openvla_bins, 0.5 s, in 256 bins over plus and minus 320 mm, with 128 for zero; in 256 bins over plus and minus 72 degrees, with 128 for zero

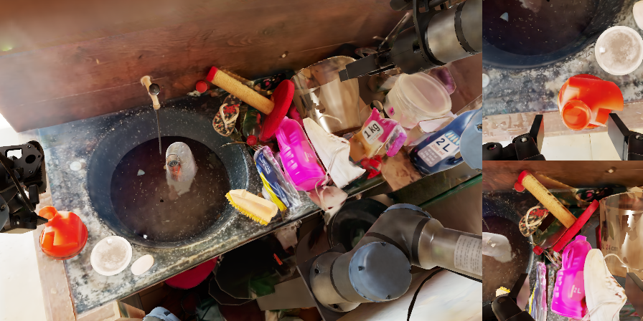R 241 -182 599, -38 1 92, 88 -29 37, 88. L -407 93 583, -3 42 91, 34 86 -39, 61. Camera 794, 20 -47 -86

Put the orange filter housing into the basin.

128 128 128 128 128 128 255 127 132 126 141 110 98 175
